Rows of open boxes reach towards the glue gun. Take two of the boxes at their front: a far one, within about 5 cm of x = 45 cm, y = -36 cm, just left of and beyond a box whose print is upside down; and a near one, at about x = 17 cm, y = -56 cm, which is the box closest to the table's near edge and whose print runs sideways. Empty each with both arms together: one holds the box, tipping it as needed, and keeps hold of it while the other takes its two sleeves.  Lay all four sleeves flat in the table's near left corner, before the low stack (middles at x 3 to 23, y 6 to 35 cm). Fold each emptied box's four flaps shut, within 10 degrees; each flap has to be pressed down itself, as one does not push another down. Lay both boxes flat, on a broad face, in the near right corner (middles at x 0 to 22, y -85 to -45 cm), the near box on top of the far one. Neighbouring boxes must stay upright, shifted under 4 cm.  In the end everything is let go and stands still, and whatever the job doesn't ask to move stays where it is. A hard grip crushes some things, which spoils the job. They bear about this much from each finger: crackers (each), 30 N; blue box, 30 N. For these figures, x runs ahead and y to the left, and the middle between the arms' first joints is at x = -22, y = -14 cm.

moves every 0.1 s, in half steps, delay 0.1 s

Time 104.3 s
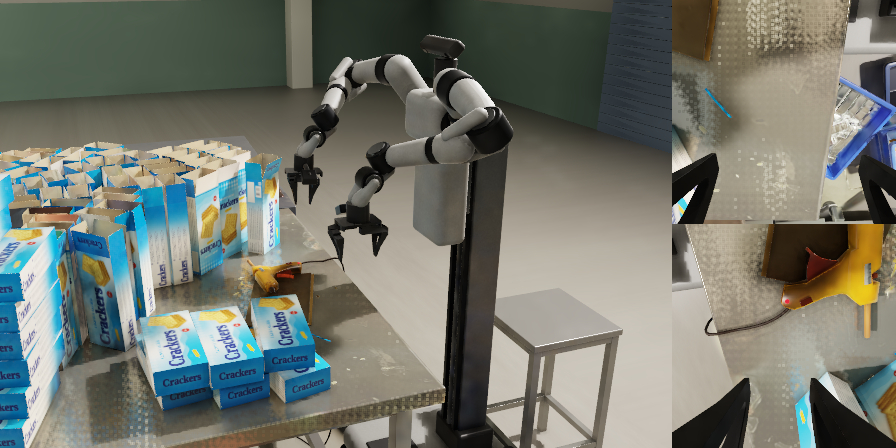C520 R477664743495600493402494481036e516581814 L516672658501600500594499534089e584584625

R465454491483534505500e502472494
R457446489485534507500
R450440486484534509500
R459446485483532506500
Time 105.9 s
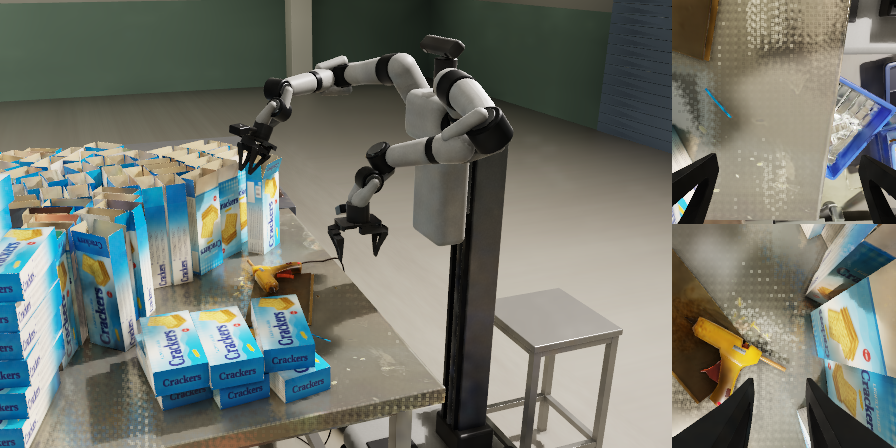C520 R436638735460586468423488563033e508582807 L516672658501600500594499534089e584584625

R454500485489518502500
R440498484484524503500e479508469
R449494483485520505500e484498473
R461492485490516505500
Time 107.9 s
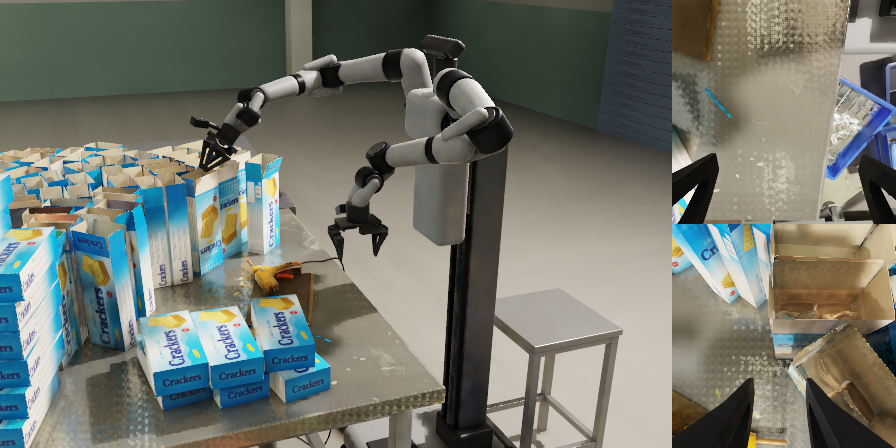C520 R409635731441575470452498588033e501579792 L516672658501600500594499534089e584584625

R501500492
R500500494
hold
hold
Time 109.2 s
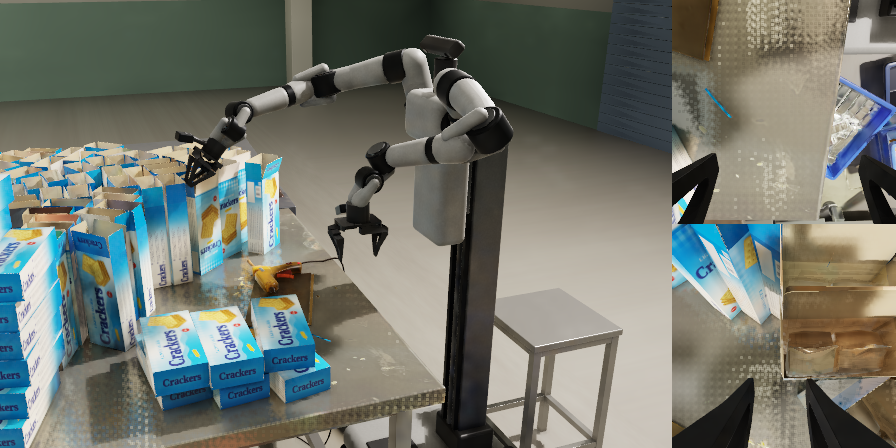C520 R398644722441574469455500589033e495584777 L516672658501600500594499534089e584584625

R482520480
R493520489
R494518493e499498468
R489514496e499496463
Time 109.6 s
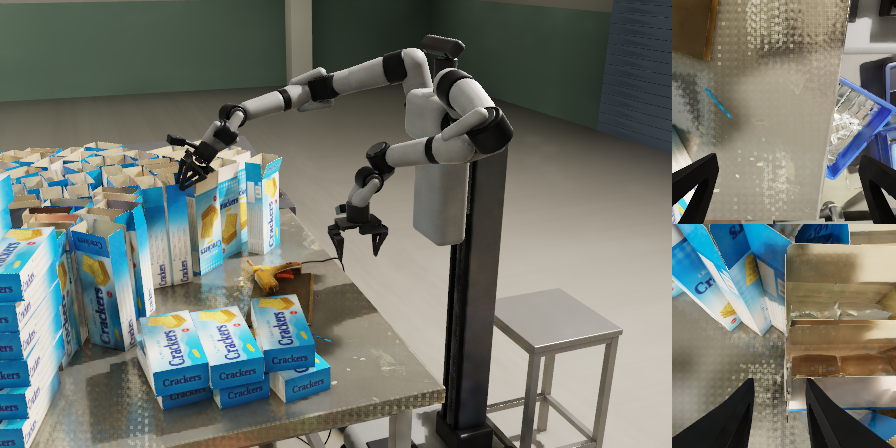C520 R394646719441574469454501589033e494585769 L516672658501600500594499534089e584584625

R488506493
R492506488
R492504493
R492506497
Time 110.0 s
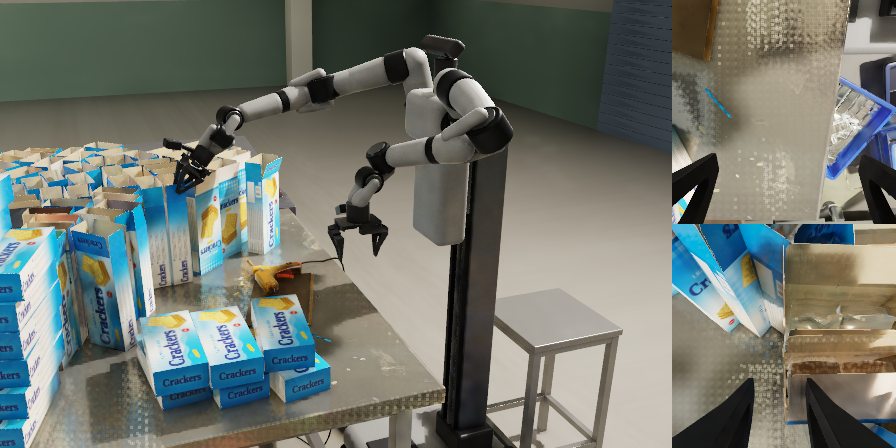C520 R392647718441575469454500589033e494585763 L516672658501600500594499534089e584584625

R493506495
R493508495
R499508497503500499472
R503506499503500497472
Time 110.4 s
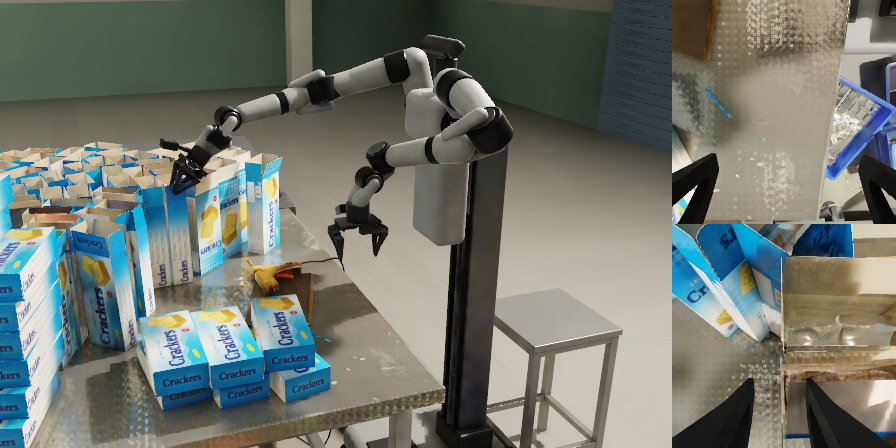C520 R390648717440574469454500589019e493585759 L516672658501600500594499534089e584584625

R503506503503500499487
R504506501
R502506505
R502506507
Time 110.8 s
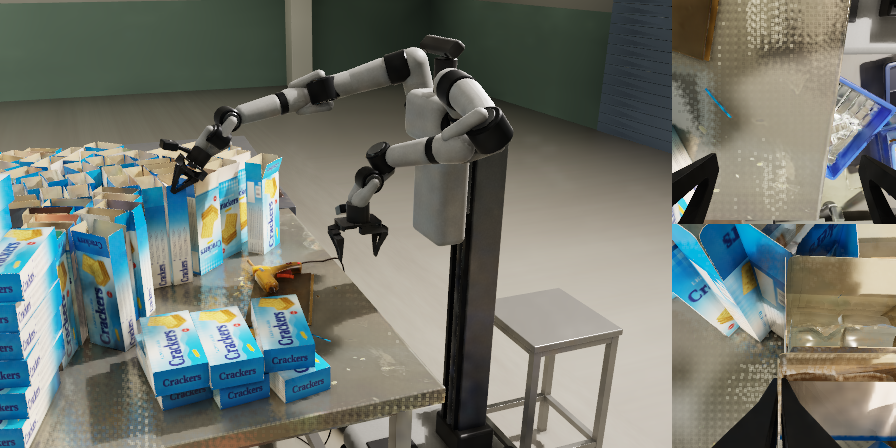C520 R390648717441575469454500589002e493585758 L516672658501600500594499534089e584584625

R500504504
R500504504
R500504504
R501504503
R501504503
R501504503
R501504503
R501504503
hold
R502504501
R502504501
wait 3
R505500493
R507496488
R513494477
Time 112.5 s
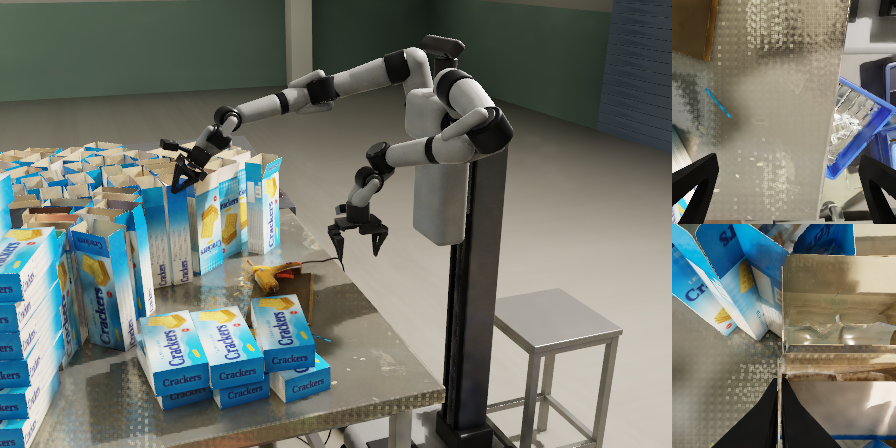C520 R390648717441575470455499589002e493585759 L516672658501600500594499534089e584584625

R516490469
R521488454
R525486445
R529486434
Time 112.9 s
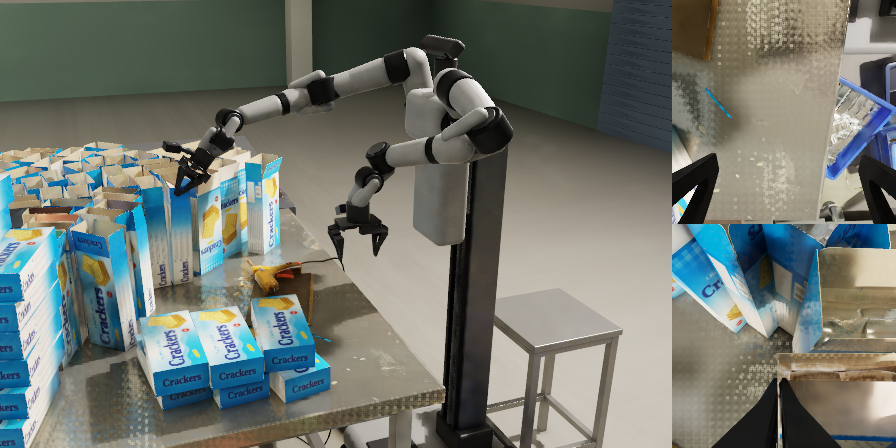C520 R394648712441576471455499589002e494586759 L516672658501600500594499534089e584584625

R530484424
R533482416497496503500e508488467
R535482417497494503500e509484465
R537476424497486503500
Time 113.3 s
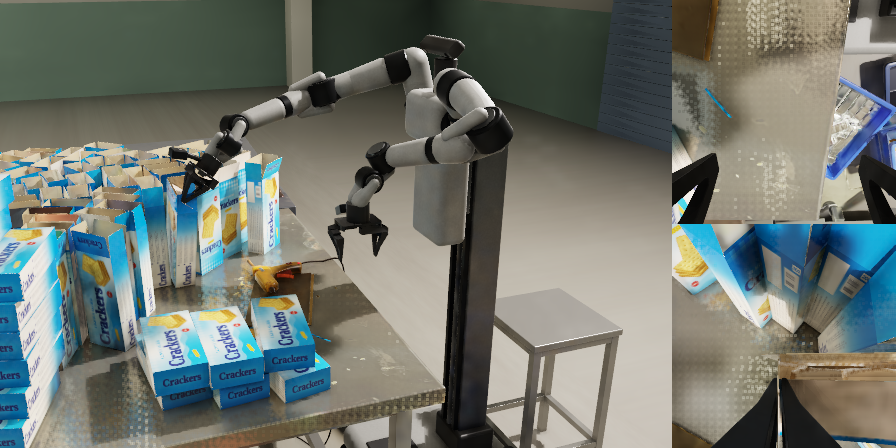C520 R402650699443577471454500589002e494586756 L516672658501600500594499534089e584584625

R534468438495480507500
R533468457495472507500
R532470471496468505500
R522472491496464505500e507462533
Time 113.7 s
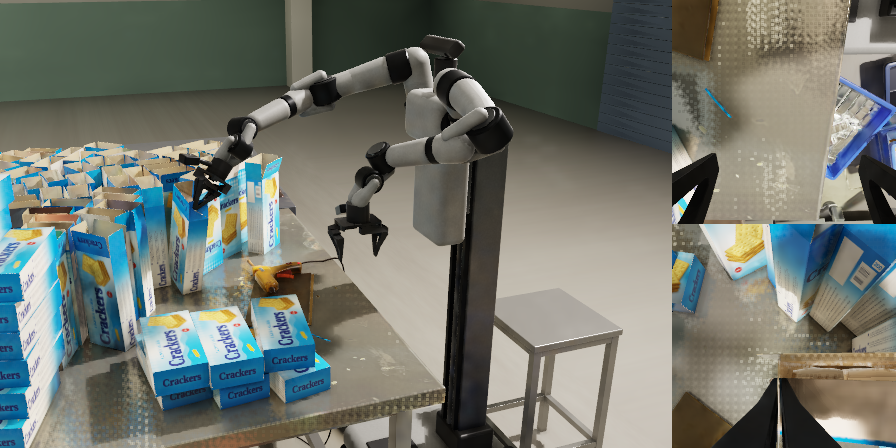C520 R411650689449577462440501580002e495584757 L516672658501600500594499534089e584584625

R519472501497462508500e509460533
R514468507497462508500
R512470509495462507500
R509472510495462507500
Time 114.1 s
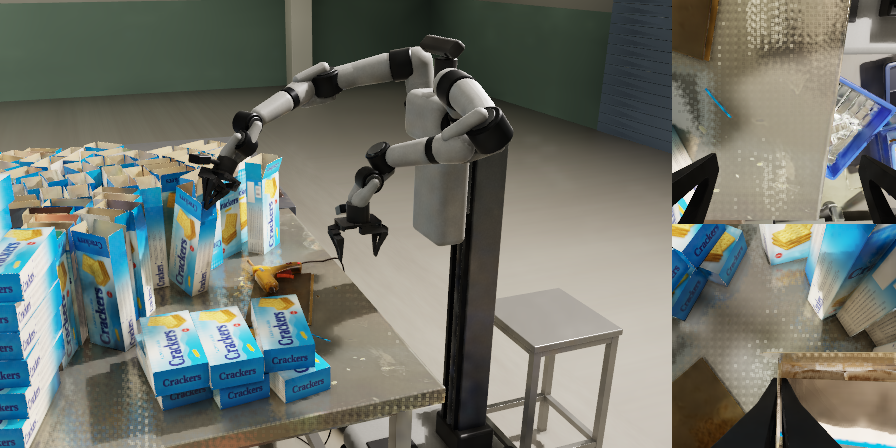C520 R417650690462577449421502561002e496580764 L516672658501600500594499534089e584584625

R509472510495460507500
R509472510497460508500
R507472511497460508500
R507474511496460505500
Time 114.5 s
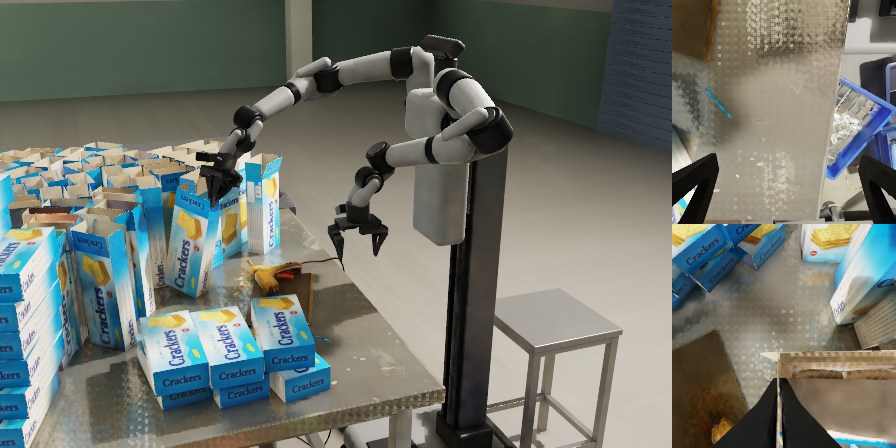C520 R421649693477577440407502538002e497577769 L516672658501600500594499534089e584584625

R506476513496460505500
R502476518498460506500
R501478520498460506500
R499482519498460506500
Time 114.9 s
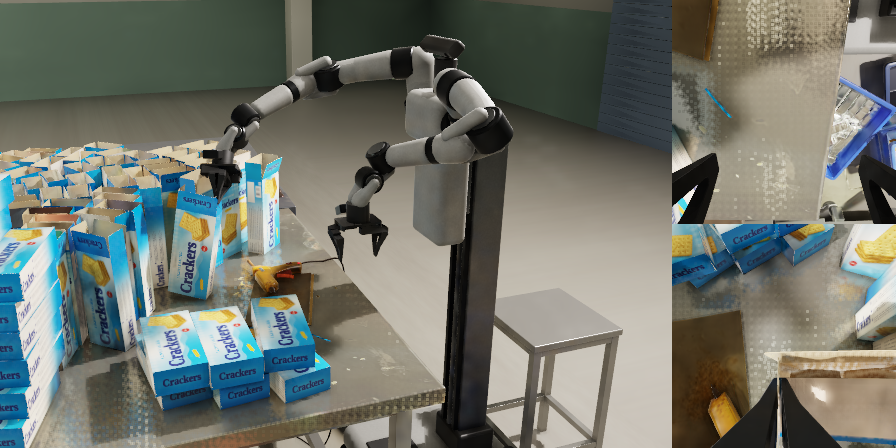C520 R424648696495576435400502510002e497577771 L516672658501600500594499534089e584584625

R500484517499460504500
R501488515499460502500
R505490508497458501500e489524483
R509492510497458503500e489526483
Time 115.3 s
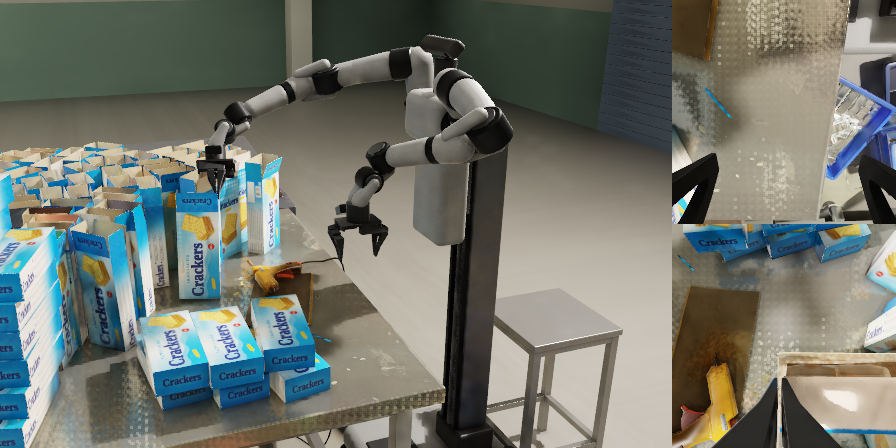C520 R424647702512576436401501483002e496579769 L516672658501600500594499534089e584584625

R512494515497458503500
R513496516499466502500
R516498510499476502500
R514500509501480503500
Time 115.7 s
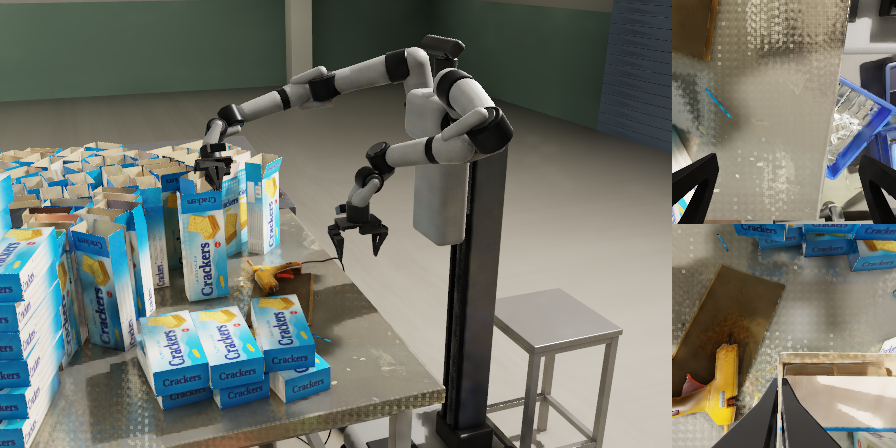C520 R425647707526575439408500461002e494584766 L516672658501600500594499534089e584584625

R514500507501482503500
R512500507499488502500
R510500508499492502500
R508502512502494501500
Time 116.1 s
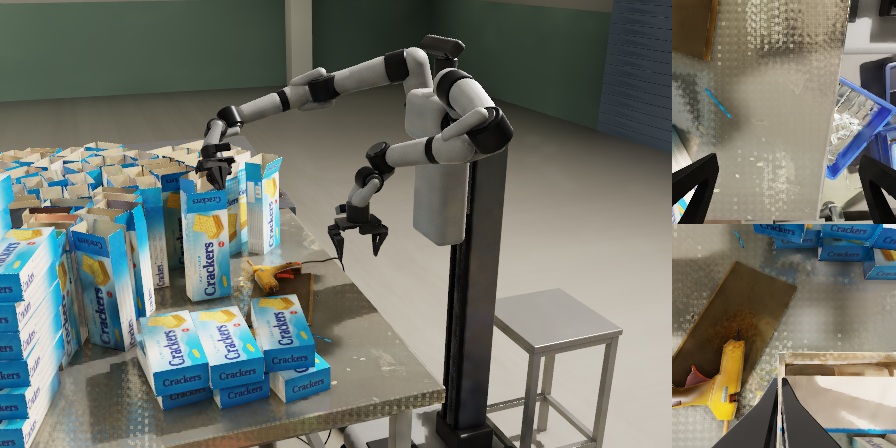C520 R427647708530575441411499454002e494585766 L516672658501600500594499534089e584584625

R511504510502492501500
R514504509502492501500
R510504508502494501500
R506502507
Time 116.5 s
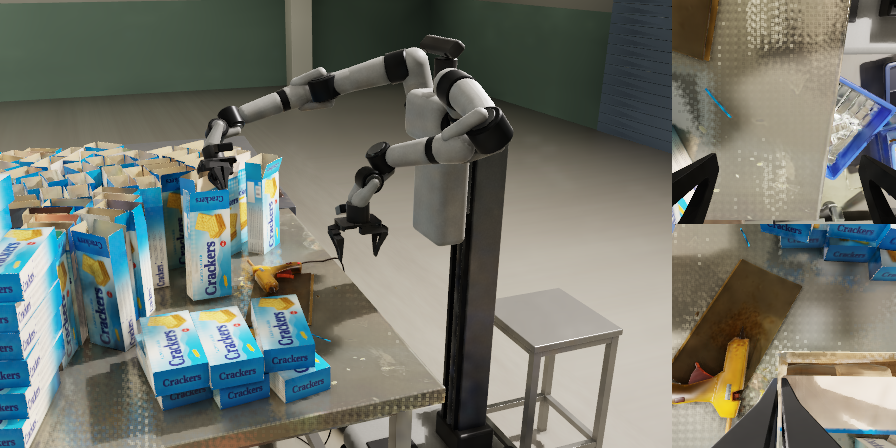C520 R428648709532575442412500452002e494585767 L516672658501600500594499534089e584584625

R503500503
R502500505
hold
hold
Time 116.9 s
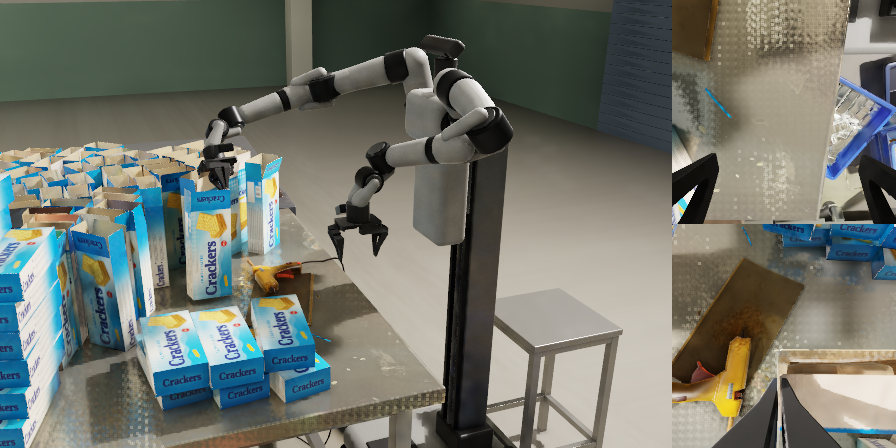C520 R429648709532575442413500451002e494585768 L516672658501600500594499534089e584584625

hold
hold
hold
hold
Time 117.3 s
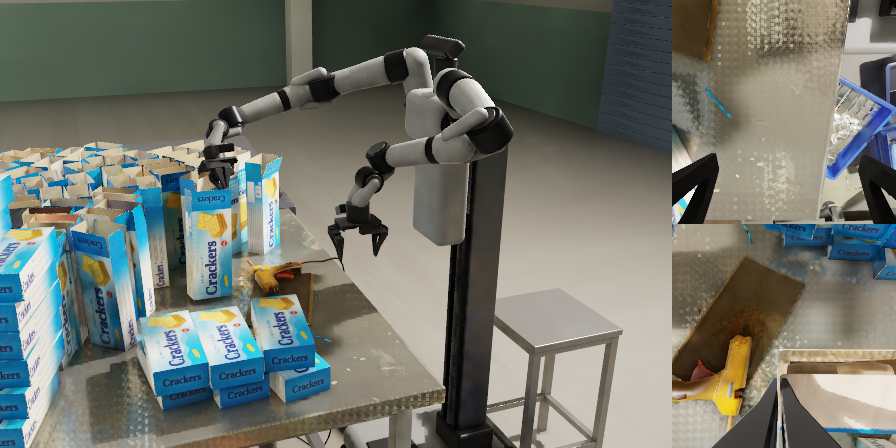C520 R429648709532575443413500451002e494584768 L516672658501600500594499534089e584584625

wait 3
R497498490
R496498482
R495498468
R496498460
R497498461
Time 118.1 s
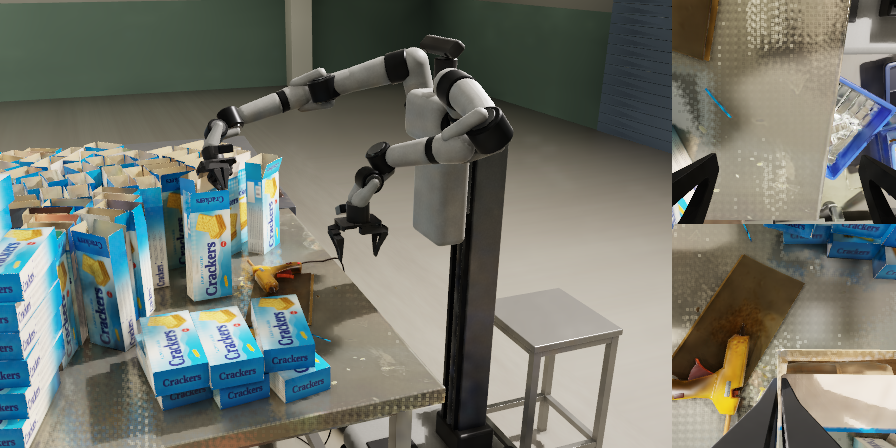C520 R428648707532576444413500450002e494585765 L516672658501600500594499534089e584584625

R501498464
R501498475496500499523
R501496485496500499523
R500498494498500499512
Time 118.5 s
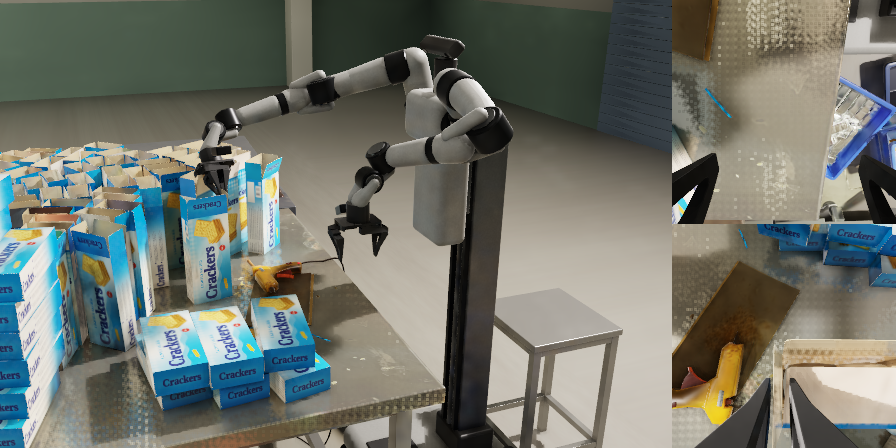C520 R428648703533576444414500450018e494586760 L516672658501600500594499534089e584584625

R498498493
R499496491
R502496490
R497474501
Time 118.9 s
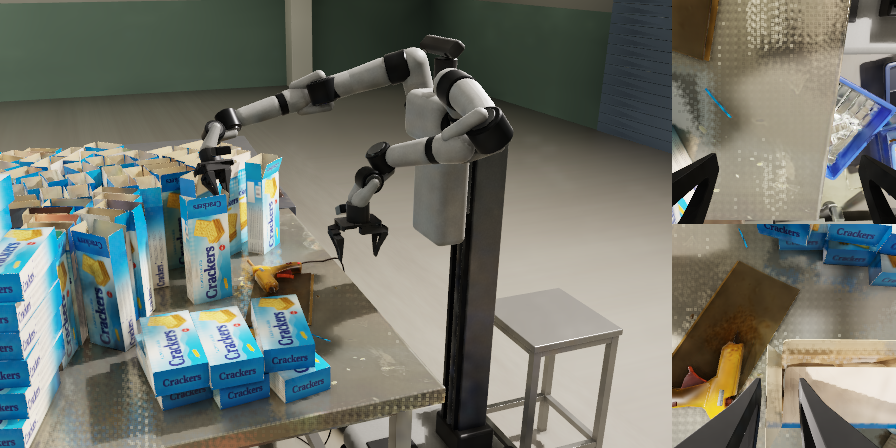C520 R427648703533576444414500450024e494585760 L516672658501600500594499534089e584584625

R490450516498502499500
R488438521493510502500
R489434524490518505500e511462574
R497460520485528505500e518468596
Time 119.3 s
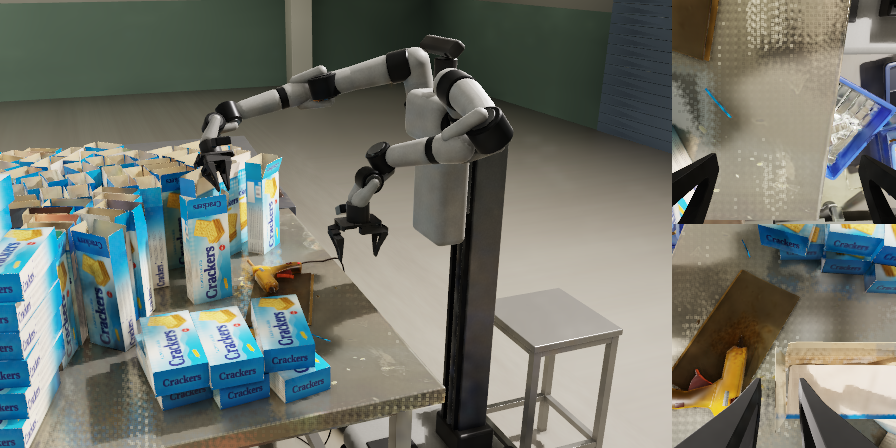C520 R428641704532574441413499451024e495582765 L516672658501600500594499534089e584584625

R504480518481534506500
R510492519482536504500
R511494517482536504500
R508488514481536506500
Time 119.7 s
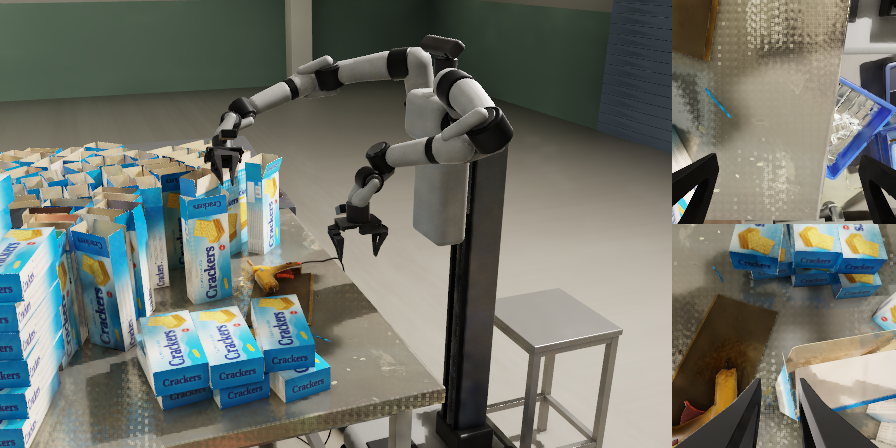C520 R431639705516566426405491472024e499577782 L516672658501600500594499534089e584584625

R508488512481534506500
R510498512481534506540
R511504510479536505540
R514508507479534505540
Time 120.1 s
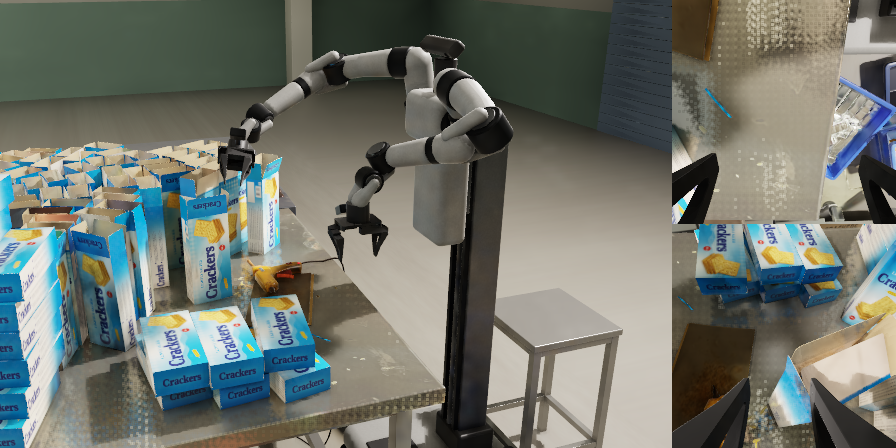C520 R434638706494555416401485496048e504575793 L516672658501600500594499534089e584584625

R516516510479534505532
R517522511479534505520
R517524511480534503507
R516524508480534503500
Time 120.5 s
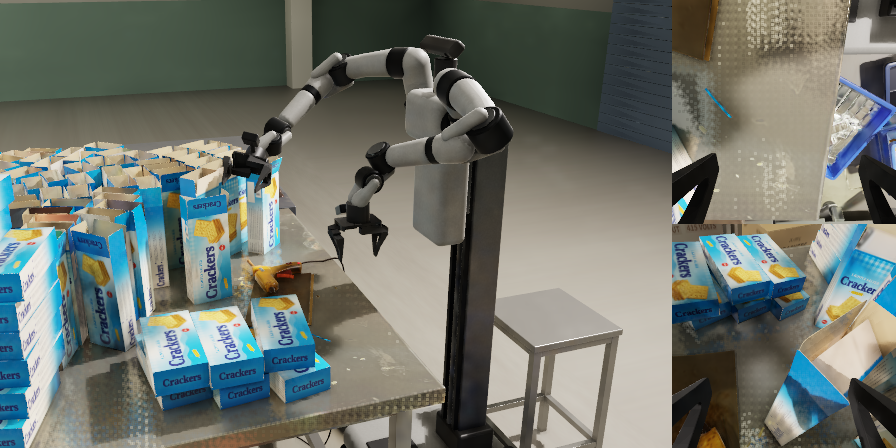C520 R438641707472541413404481522089e507577798 L516672658501600500594499534089e584584625

R514526507478534502500
R507542509478532502500
R500558511480532503500
R496572505482530504500
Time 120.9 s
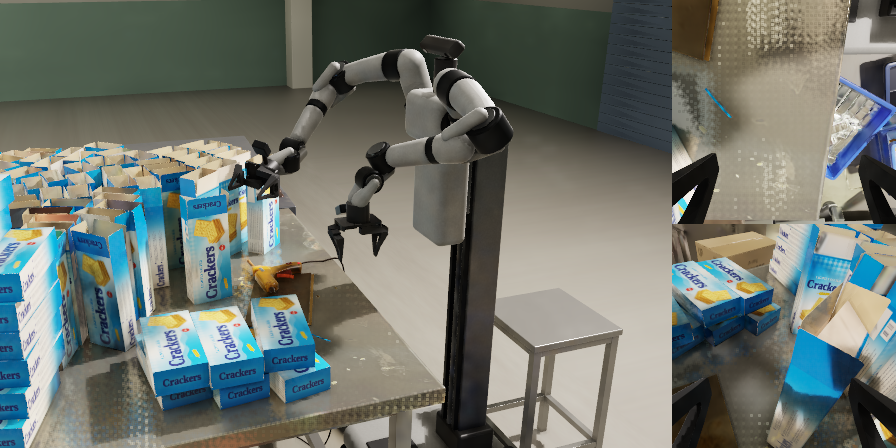C520 R439647708451525417413484547089e507584800 L516672658501600500594499534089e584584625

R493578502484526503500e482590485
R494560500489518502500e491574490
R493556502487520501500
R485562505483524505500
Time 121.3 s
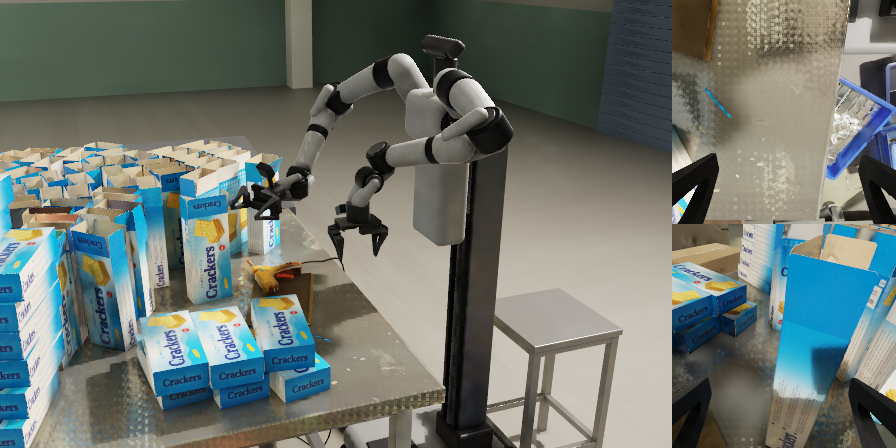C520 R438661709437516424423488562089e505601798 L516672658501600500594499534089e584584625

R490554498486520503500
R504574512491522497500e574666536
R510594525494522493500e573638510
R511588517495518492500
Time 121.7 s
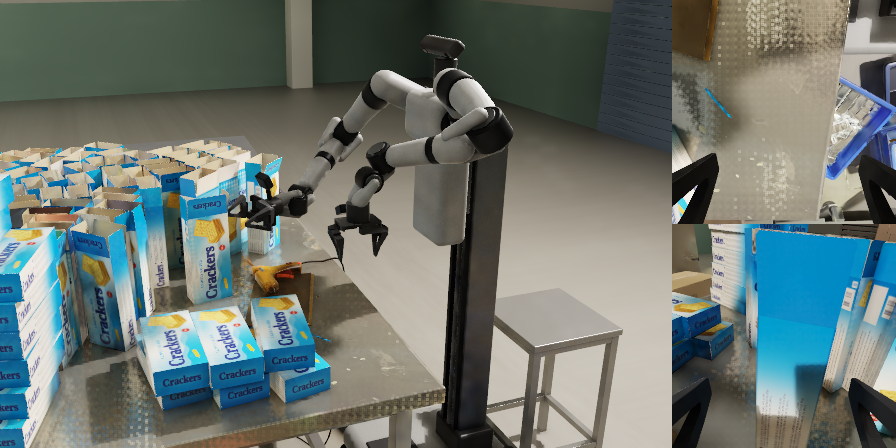C520 R434667709426504433433492574089e511626801 L516672658501600500594499534089e584584625

R504552500492512497500
R491518501495508502500
R491508501495508502500
R492512505497508503500e533546486
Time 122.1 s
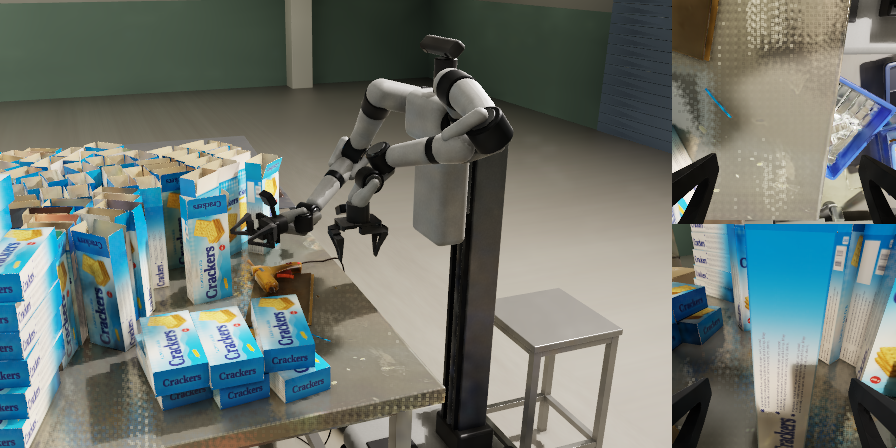C520 R435677710422503438438497578089e518639798 L516672658501600500594499534089e584584625

R497520503497508501500e538550484
R504526500497506497500
R505518493
R494508500497504501500
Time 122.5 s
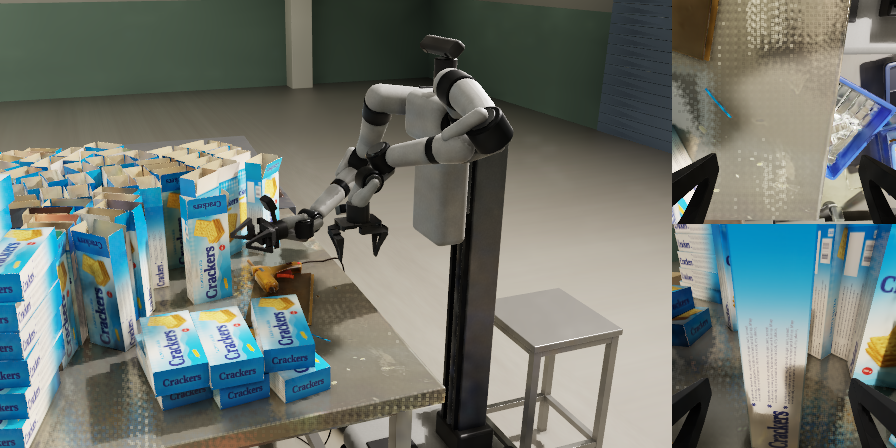C520 R435681711418502442442499582089e524646795 L516672658501600500594499534089e584584625

R490504505499506504500e532536482
R495508502e542542479
R505518498499502497500
R507512492
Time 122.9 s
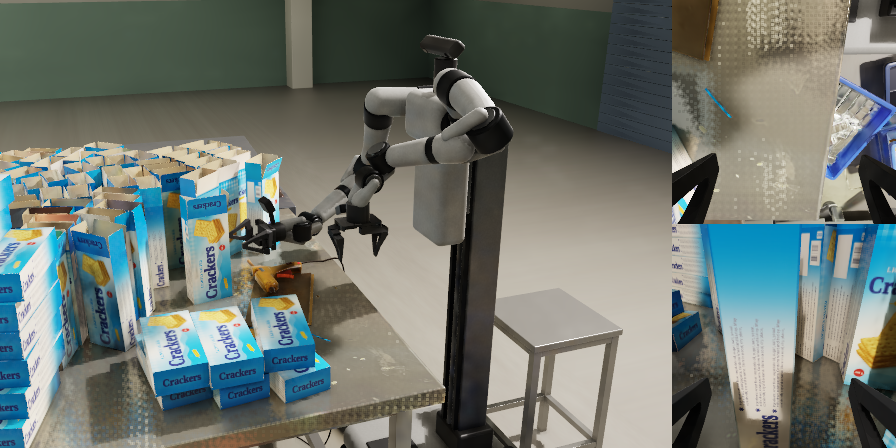C520 R433682712416500445445499584089e528651793 L516672658501600500594499534089e584584625

hold
R496498500
R496498500
R496496500
R497498501
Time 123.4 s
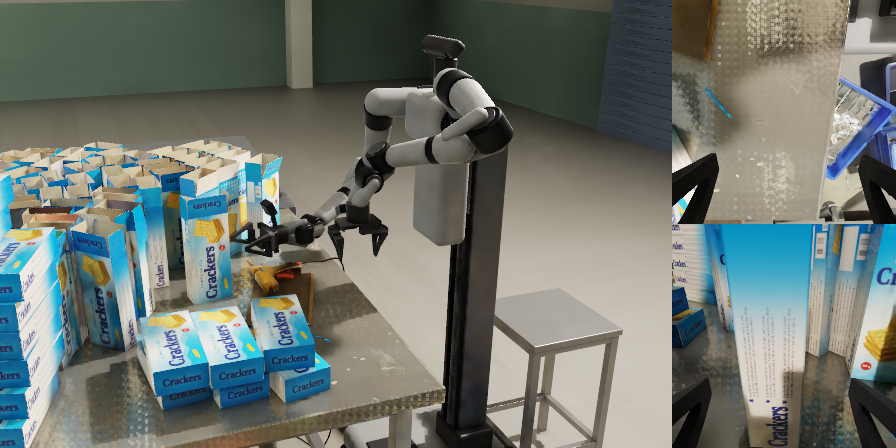C520 R434683711417500445445500583089e529652792 L516672658501600500594499534089e584584625

hold
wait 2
R482500485500502500500
R467498469500504500500
R456492458497506501500e499526434
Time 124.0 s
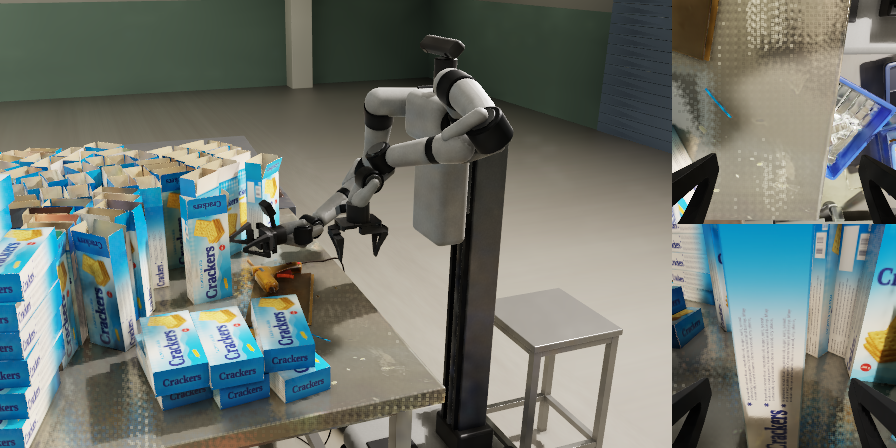C520 R432684710416501446446499584089e529653789 L516672658501600500594499534089e584584625

R459490461e506528432
R472498466496504499500
R485514471
R490504486
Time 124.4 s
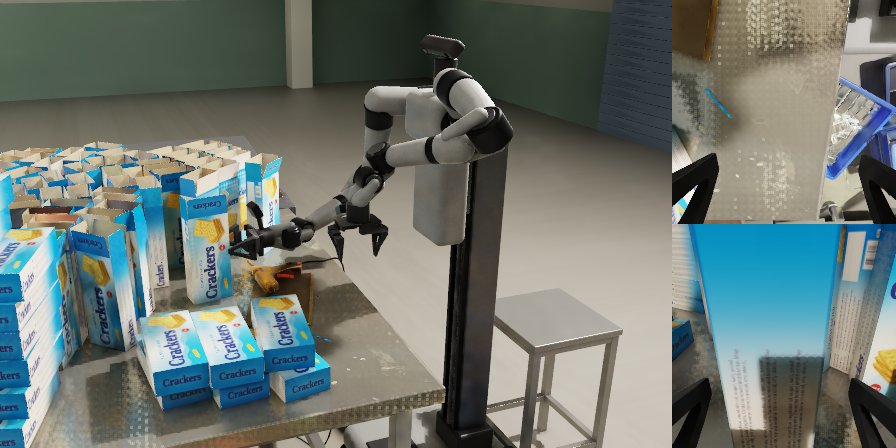C520 R424683704414500449449499586089e528657778 L516672658501600500594499534089e584584625

R486490486499502502500e514516467
R484496490e518518462
R493502485
R498508482
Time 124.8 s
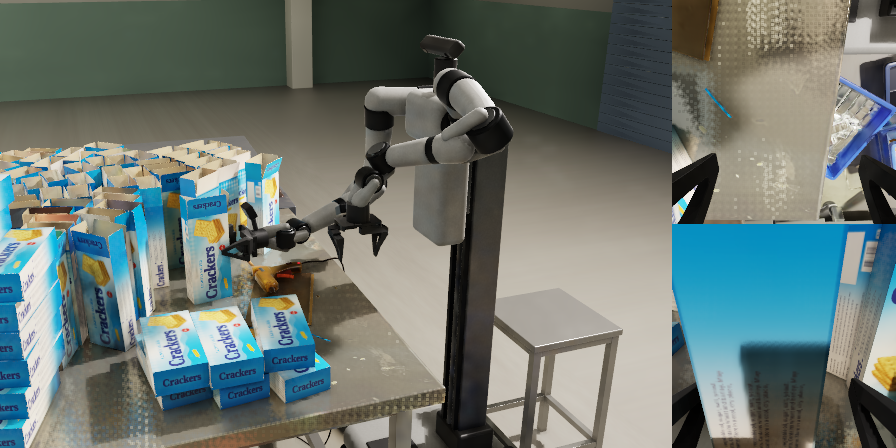C520 R420682702413499450450499587089e529658772 L516672658501600500594499534089e584584625

R493506491
R489498494500502500500e510510472
R488490493e514510469
R497500490
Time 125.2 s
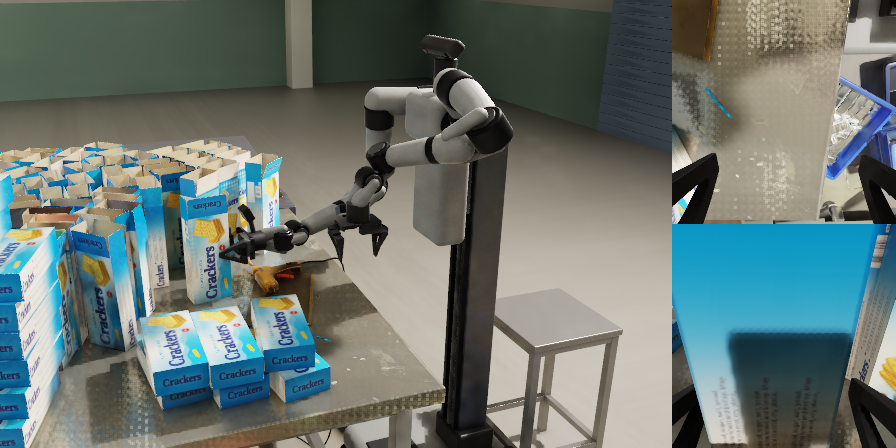C520 R418683701413500451451498587089e529659769 L516672658501600500594499534089e584584625

R504508489
R502506494498500499494
R501504496500500500494e505504491
R501500498500500500489
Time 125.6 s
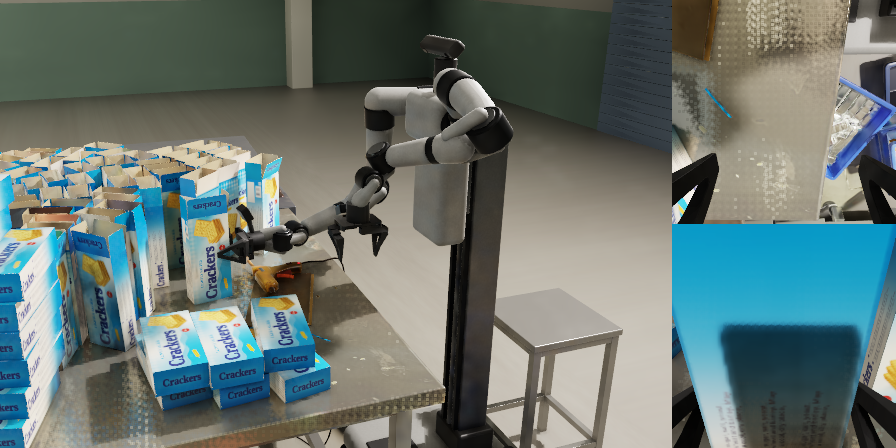C520 R418683699413500451451499587085e530660766 L516672658501600500594499534089e584584625

R503502499498500499489
R505504498498500499489
R505502498498500499489
R503500499500500500489
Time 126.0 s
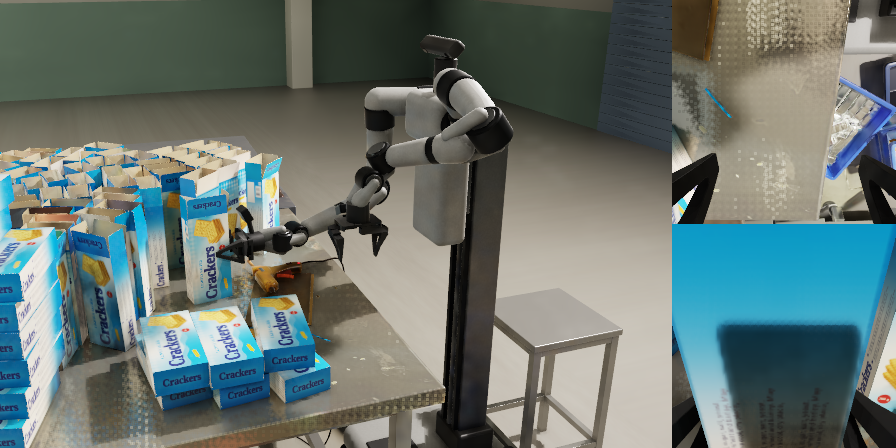C520 R418683699413500451451499587067e530660765 L516672658501600500594499534089e584584625

R500500500500500500489
R500498500500500500489
R500498500500500500489
R500498500500500500494
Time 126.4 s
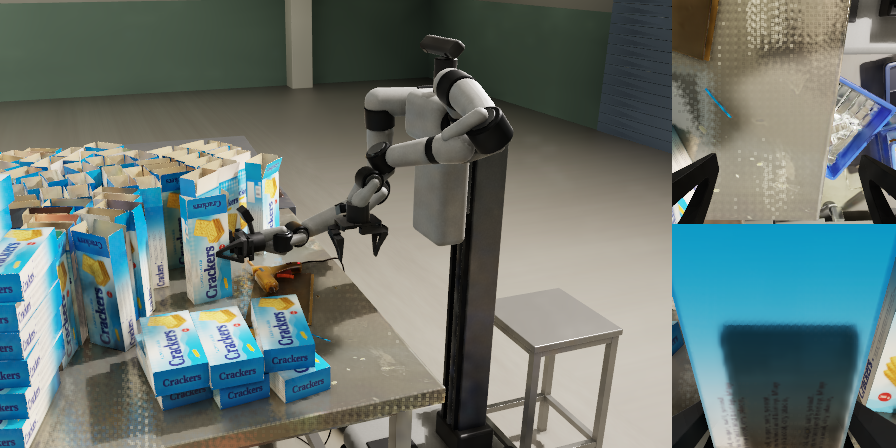C520 R418684699413500451451499587056e530660765 L516672658501600500594499534089e584584625

R500498500500500500494
R500498500500500500494
R500498500500500500505
hold
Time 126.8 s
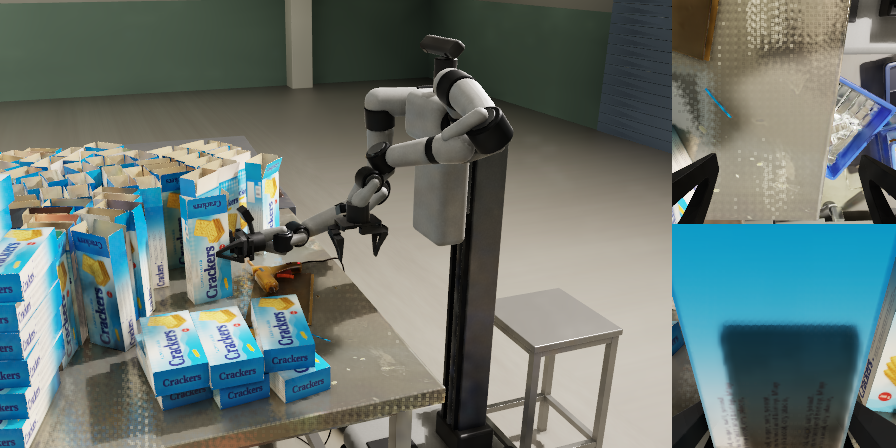C520 R418684699413501451451499587056e531660766 L516672658501600500594499534089e584584625

hold
R508478495506494500500
R519458490515486499500
R523444489523480500500
R524442494528478500500e499492555
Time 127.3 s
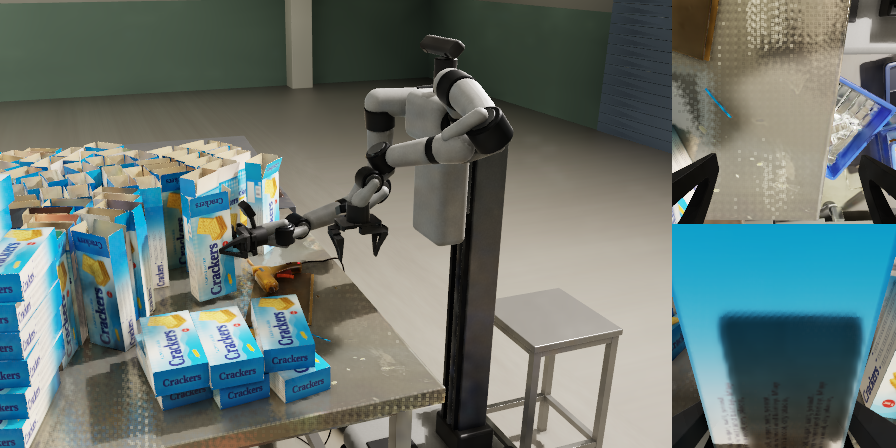C520 R421679697416506446446493584056e531660770 L516672658501600500594499534089e584584625

R524458492530474500500e492486550 Le493482506
R524468494528474500500 Le491478507
R520484499532476499500 L494496498
R517478495532474501500 L493496502
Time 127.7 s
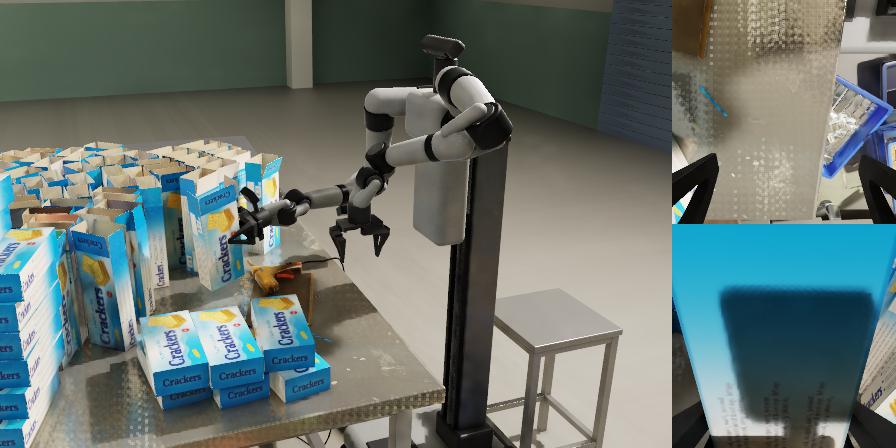C520 R426672696427520435432480570056e529657781 L517672658502600500594498535089e584582626

R515472493530474500500 L496500500509498505500
R515472495532476501500 L492496499515496512500
R515476495532474501500 L499496491522490515500e538470506
R515476495531474503500 L502500494528488517500e542466507
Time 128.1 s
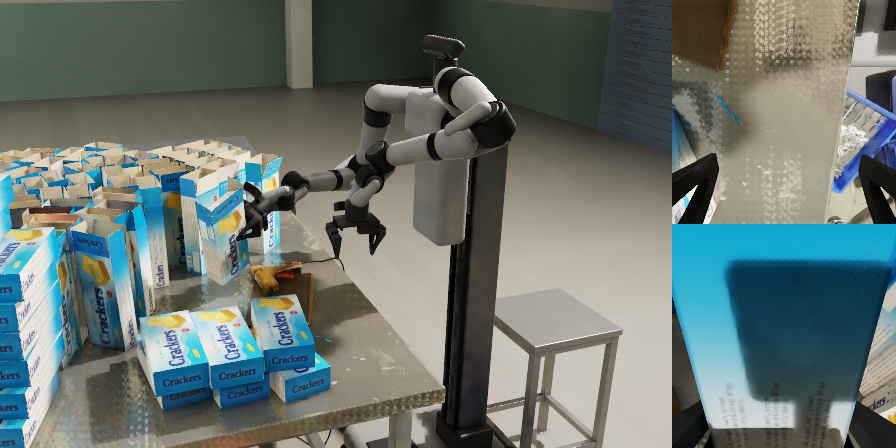C520 R431669694441537428420469550056e522649789 L514671659494600508594503535089e587581626

R511472500531476503500 L495496485527486519500
R513472499531476503500 L495494485527486519500
R511472498531474503500 L496496488528486517500
R509472499531474503500 L497496486530484517500
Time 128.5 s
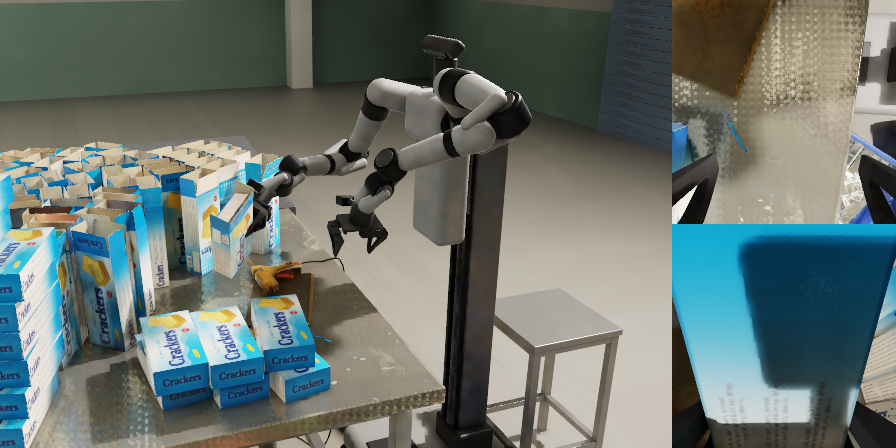C520 R436667693455553428412462527056e514639794 L512670659480594528591507541089e594576627

R509472499531476503500 L494496487529484519500
R508472501531478503500 L494496487529486519500
R507478505532476501500 L493494489529486519500
R503480510532476501500 L491492484529484519500
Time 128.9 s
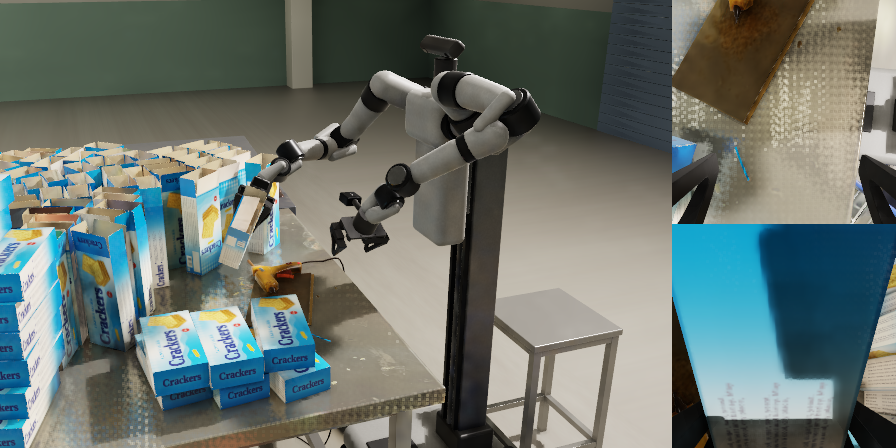C520 R441664691470569434408460501056e507627795 L510668659465582545587510548089e599575627

R501482513531478503500 L490494486531484520500
R503486516531478503500 L490494486529484519500
R505490517529478502500 L486496493530484517500
R503488516529476502500 L481494495531484520500
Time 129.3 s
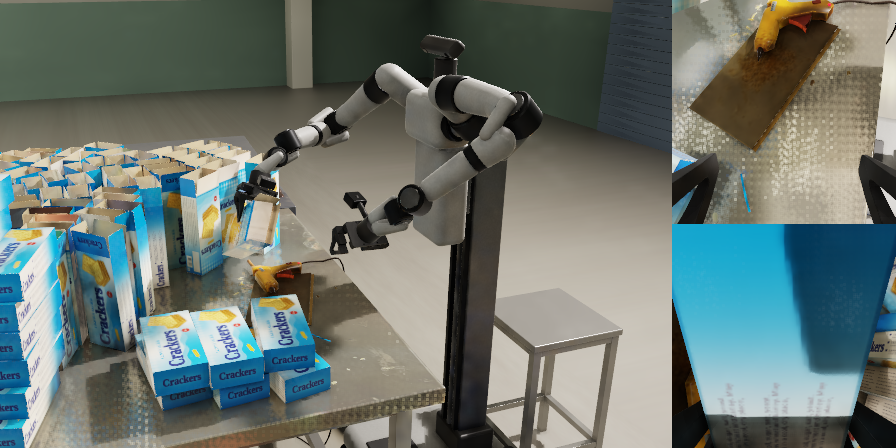C520 R445663693482582446410465476056e502616793 L508667659451565558582511557089e599577627

R503486514529474502500 L473496505531484520500
R504484512529474502500 L465498519532486518500
R505484508529476502500 L459496523533486521500
R509484505529474502500 L458498521531484520500
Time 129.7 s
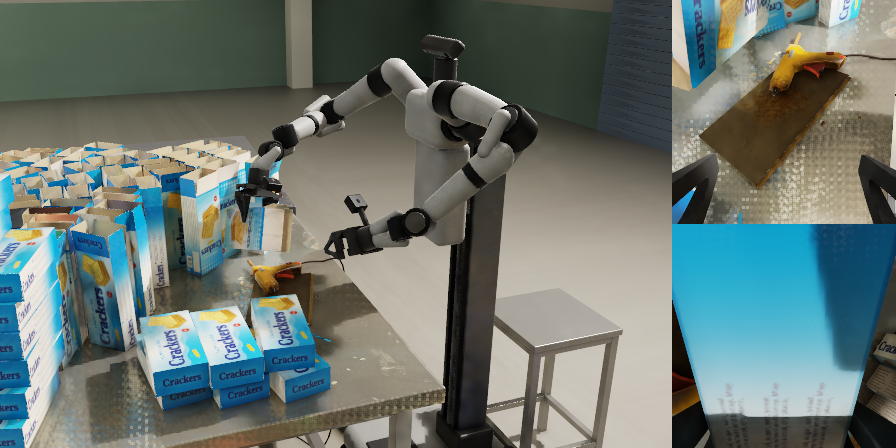C520 R448663697492593463415474454056e499607791 L503666661439544565576509565089e596585625

R509484503529474502500 L462500522532484518500
R507484505527476501500 L462498522530486517500
R500486500516484504500 L473500509519490511500
R497488501514486503500 L476500506517490511500
